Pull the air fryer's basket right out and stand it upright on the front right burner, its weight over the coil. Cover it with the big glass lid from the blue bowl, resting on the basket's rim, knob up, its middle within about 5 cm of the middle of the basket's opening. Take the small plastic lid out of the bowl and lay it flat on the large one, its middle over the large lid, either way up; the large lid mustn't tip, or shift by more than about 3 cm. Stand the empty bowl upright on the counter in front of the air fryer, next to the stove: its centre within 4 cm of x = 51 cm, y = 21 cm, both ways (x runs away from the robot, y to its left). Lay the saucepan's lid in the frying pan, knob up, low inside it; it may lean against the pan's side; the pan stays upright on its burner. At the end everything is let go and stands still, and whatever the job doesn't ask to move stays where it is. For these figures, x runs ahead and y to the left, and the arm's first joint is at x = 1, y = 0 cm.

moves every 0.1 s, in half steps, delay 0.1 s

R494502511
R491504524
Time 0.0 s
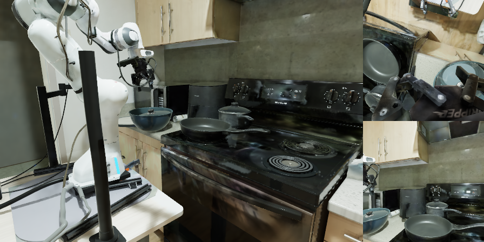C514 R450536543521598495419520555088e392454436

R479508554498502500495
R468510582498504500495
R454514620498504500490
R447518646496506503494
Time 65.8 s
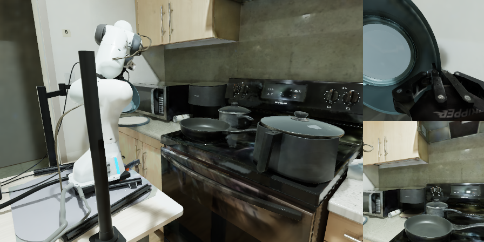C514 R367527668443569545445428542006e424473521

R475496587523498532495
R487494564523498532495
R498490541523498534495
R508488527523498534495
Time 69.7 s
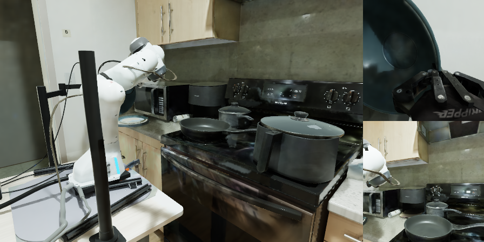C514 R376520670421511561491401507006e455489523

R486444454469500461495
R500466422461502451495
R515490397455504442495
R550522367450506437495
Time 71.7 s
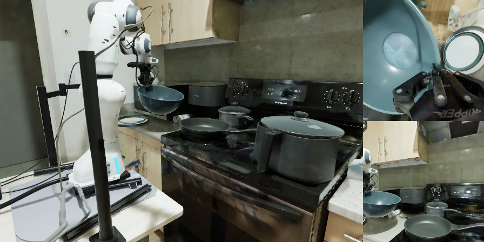C514 R442545608505600497420506559006e432453492

R561636489475504468495
R546624494483504477495
R536610498486504482495
R527600502493502487495
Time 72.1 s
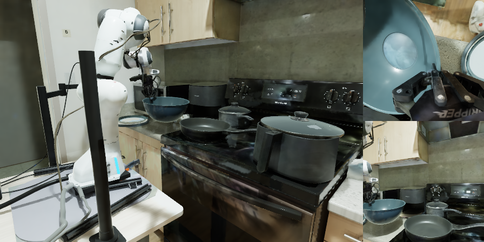C514 R448564605516598485422522558006e437458501

R522596508498502488495
R516584509500502492495
R513576505500502492495
R511566502501502494495
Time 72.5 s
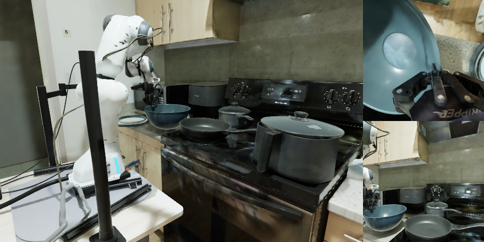C514 R449575606517597484423524559006e440463506

R510556500501500494495
R510542500503500493495
R510528498502500491495
R509520496502500491495
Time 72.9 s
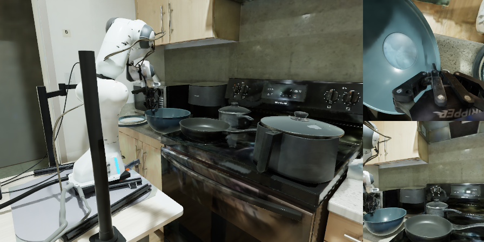C514 R450580607517597484422523559006e441465508

R509516494500500492495
R509516494500500492495
R509516494500500492495
R507514494501500494495
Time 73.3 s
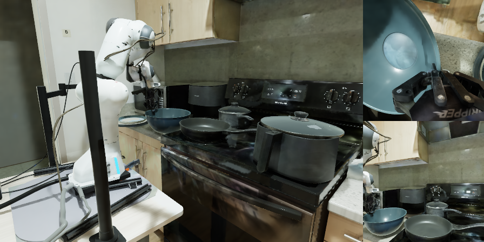C514 R450581607519597484423525558006e441465509

R503512495
R502506498
hold
hold
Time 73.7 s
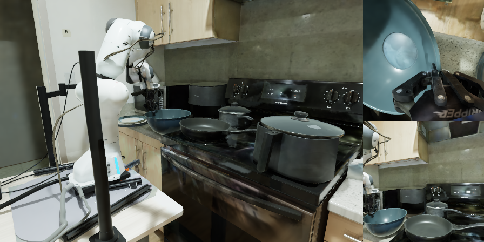C514 R450582606521596484423526559006e441465509

hold
R500500500500500500535
R500500500500500500535
R500500500500500500535
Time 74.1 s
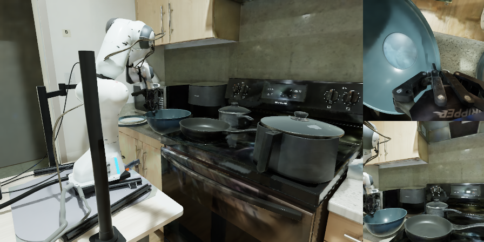C514 R451582606521596484423526558018e441465509

R500500500500502502521
R496488503500502502510
R493474506
R486438511
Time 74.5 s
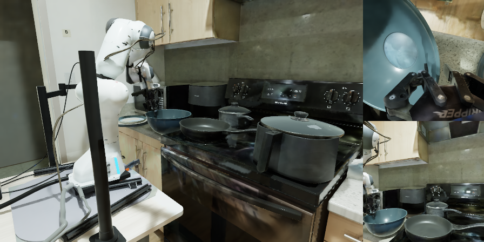C514 R451582607521596484423526559040e440464508

R478406513
R484380503
R492366493
R531370473495498505500
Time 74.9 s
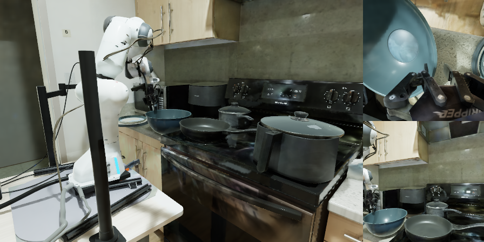C514 R451569609523596486425527561040e438462505

R562378456495496507500
R596390441496496509500
R614398431496498509500
R625412425500498508500
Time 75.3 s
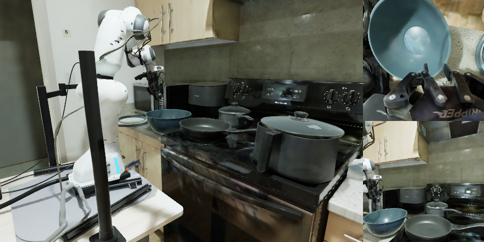C514 R464551604524596486425528560040e436456498

R625424425504500507500
R627442422508500507506
R630456426514500507506
R635474431520500506511
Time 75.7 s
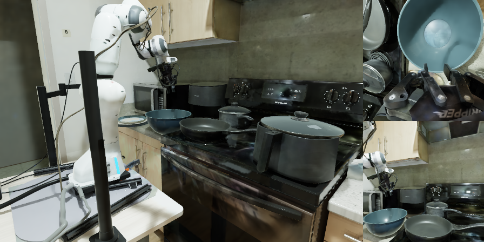C514 R487540595524596489427526563046e436453489

R641484432524502505506
R643490433524502505510
R643492433525502503505
R642492437525502503510
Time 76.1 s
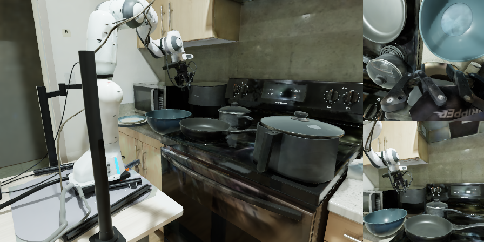C514 R513537585524597499429518568056e437451483

R641492440527502502506
R641490444527502502510
R644490447527502502505
R646498457525500503509
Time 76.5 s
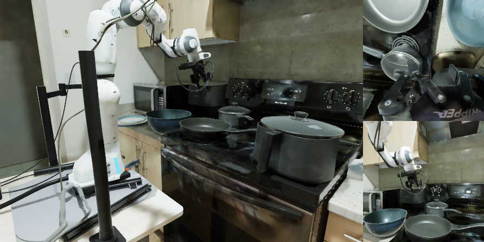C514 R537535574526596511432510573067e441451480

R649510471523500503505
R642520493519498504505
R637528510515498505500
R628536524511496506500
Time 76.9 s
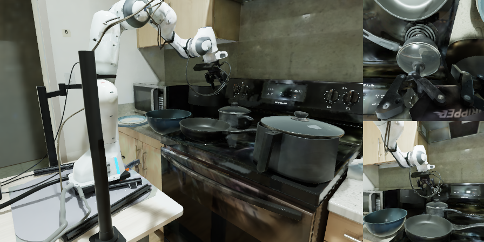C514 R558536567528594518434505575072e449454480

R621540532509496506500
R599534534509494506500
R578528533508494507500
R549518527505494505500
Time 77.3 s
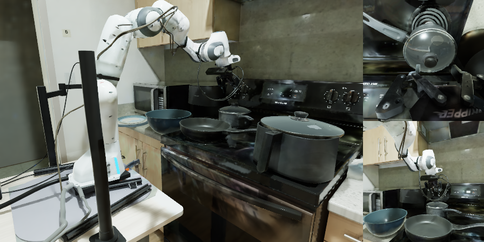C514 R573541569528594520435503576072e460460484

R525508519505494505500
R509502514503494505500
R502498510503494505500
R500500508501494506500
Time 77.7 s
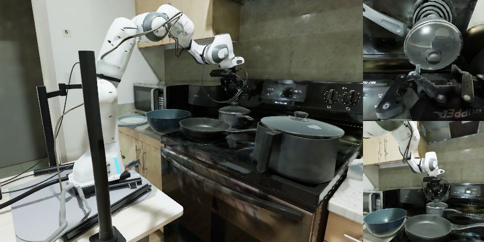C514 R577542570529593521435503576072e464463485

R500502508501494506500
R500504508501496506500
R502504508503496505500
R501504506
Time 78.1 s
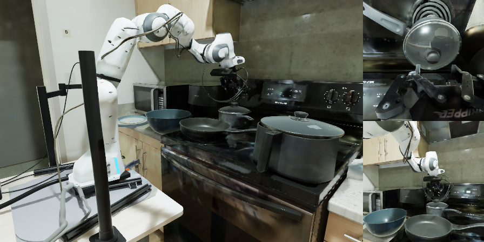C514 R576542571526594522433501574072e465464485

R500504502
R500500500
hold
hold
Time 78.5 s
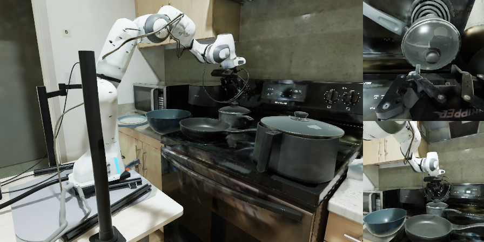C514 R577542572525594523432500574072e465464486

hold
hold
hold
hold
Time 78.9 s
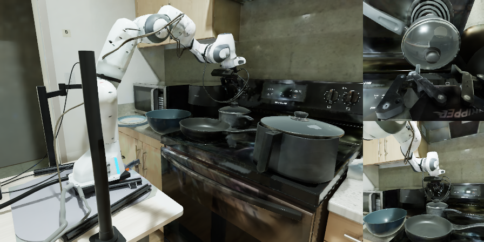C514 R577542572525594523432500574072e466465486

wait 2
R502512502
R505526505
R513552512
R518574519
R523576522
R526570525
